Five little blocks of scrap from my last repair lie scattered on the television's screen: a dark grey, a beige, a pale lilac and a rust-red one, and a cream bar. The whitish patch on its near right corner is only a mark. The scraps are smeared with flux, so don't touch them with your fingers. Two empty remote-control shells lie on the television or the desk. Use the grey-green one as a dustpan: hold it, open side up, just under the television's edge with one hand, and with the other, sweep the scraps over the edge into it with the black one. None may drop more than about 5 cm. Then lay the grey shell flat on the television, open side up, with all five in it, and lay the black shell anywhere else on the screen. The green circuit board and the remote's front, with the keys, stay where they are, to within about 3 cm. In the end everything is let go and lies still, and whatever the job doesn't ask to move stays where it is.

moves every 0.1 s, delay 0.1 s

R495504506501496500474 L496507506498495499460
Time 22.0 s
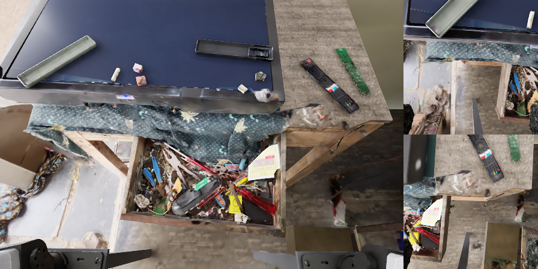C565 R583562303497589545600502501094 L408565307500589546600501499094

R490508512501491500474 L492514512497490499460
R478517527503481501486 L482532526493479497460
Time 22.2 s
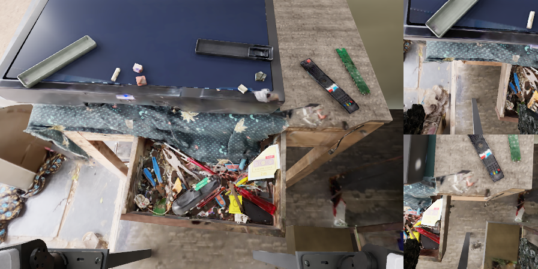C565 R583562303497589545600502502075 L408565308500589545600500500066

R467523541505471501500 L473545538490470496471
R459529553507463502500 L466555547487462495480
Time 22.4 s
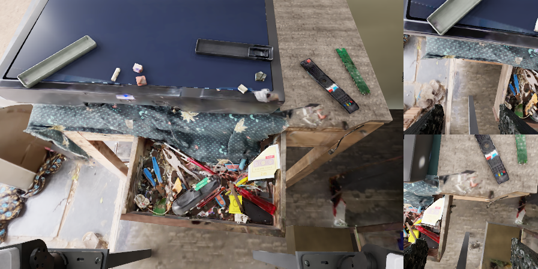C565 R581564305495589544600502506069 L407568310499591542600499505046

R455529560509459502500 L462558551487457496494
R452528562511457503500 L460554550489455497500
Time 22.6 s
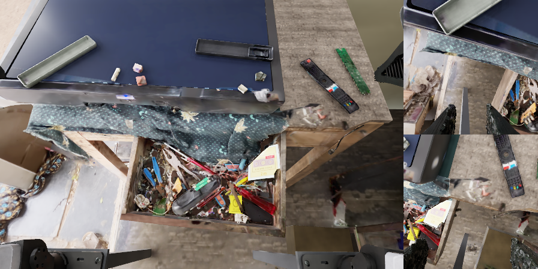C565 R575571313484590542596504527068 L402581318495595530597497525027

R450527562513455503500 L460546550491455499500
R449526561513454504500 L466529541495462500500
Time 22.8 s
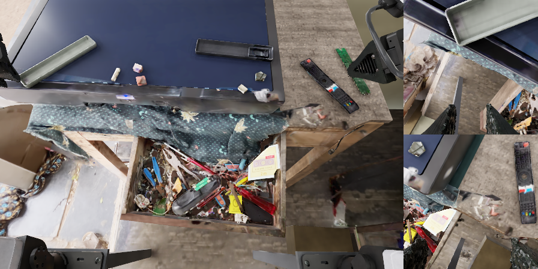C565 R570576320477589540591505541068 L399591323493598520592498540027

R449524561514454504500 L473520529497469501500
R448519562515453505500 L482507513499479502500
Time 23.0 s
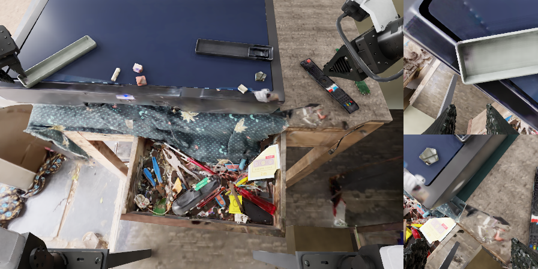C565 R562585330465588534577506563068 L393599333490599513580500560027

R448518559515453505500 L489499504500487502500
R449518553513455506500 L492495500500493502500
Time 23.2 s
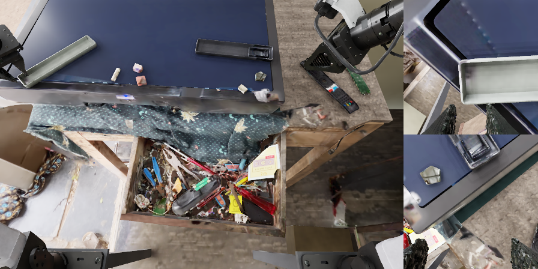C565 R556590341457585530562504579068 L391601335489599511574500567027

R451520545511456506500 L493496499499495502500
R460518527506464505500 L493496499499497502500
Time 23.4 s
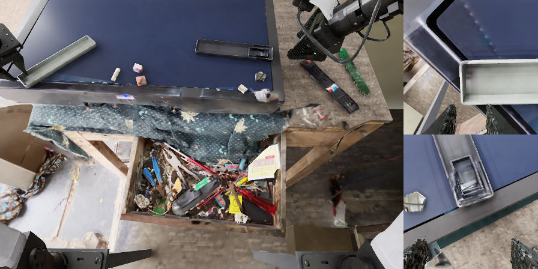C565 R549593353450582527544497590068 L391601336489599512572500569027

R468515511502471504500 L493497498499497502500
R479508494498481503500 L494499497498498502500
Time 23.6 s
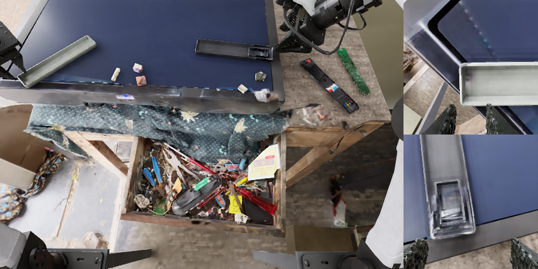C565 R544597361445581523528492596068 L391600336488598513572499570027

R486502487496488503500 L496501496497498501500
R490501483494493503500 L499501496
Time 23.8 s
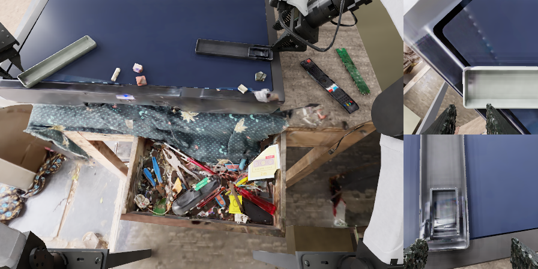C565 R542598363444580520520490597068 L389599336487598513571500571027

R492501486495495504500 L500501496
R492503489495496504500 L501501496
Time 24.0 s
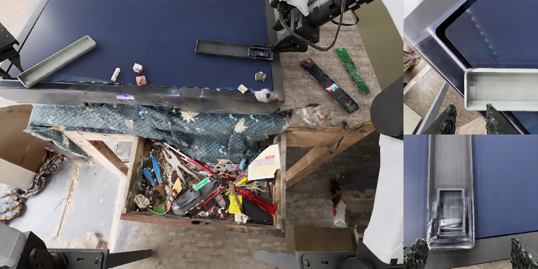C565 R542597362444580519518490598068 L389600336487598512570501571027

R492503490495496504500 L501500498
R493503491495497503500
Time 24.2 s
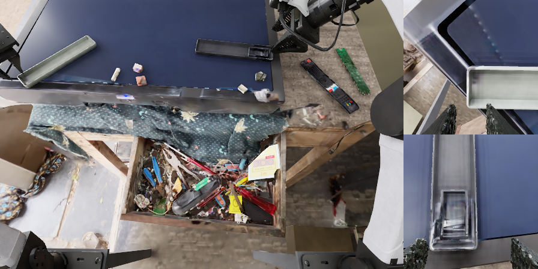C565 R542597361442580517517491598068 L389600336487599511570502571027

R495503494497498502500
R497502497
